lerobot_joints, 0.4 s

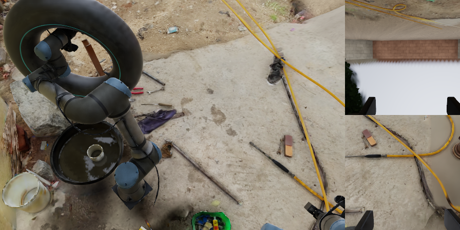R joints -73 -55 -111 -77 82 14, 379 -385 557, 50 -1 -87, 0 -100 1, 88. L joints 5 -112 -79 -3 16 -167, 324 997 697, 92 38 -9, -38 93 0, 88. Camera -149 -153 1523, 39 40 -83, 72 -70 0
{"right_j1.pos": -73.3, "right_j2.pos": -54.7, "right_j3.pos": -110.7, "right_j4.pos": -77.5, "right_j5.pos": 82.3, "right_j6.pos": 14.3, "right_grip.pos": 100, "left_j1.pos": 5.4, "left_j2.pos": -112.1, "left_j3.pos": -78.7, "left_j4.pos": -3.5, "left_j5.pos": 16.3, "left_j6.pos": -166.6, "left_grip.pos": 100}

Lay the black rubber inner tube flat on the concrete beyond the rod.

{"right_j1.pos": -73.3, "right_j2.pos": -54.7, "right_j3.pos": -110.7, "right_j4.pos": -77.5, "right_j5.pos": 82.3, "right_j6.pos": 14.3, "right_grip.pos": 100, "left_j1.pos": 4.5, "left_j2.pos": -110.3, "left_j3.pos": -82.4, "left_j4.pos": 0.2, "left_j5.pos": 16.0, "left_j6.pos": -168.2, "left_grip.pos": 100}
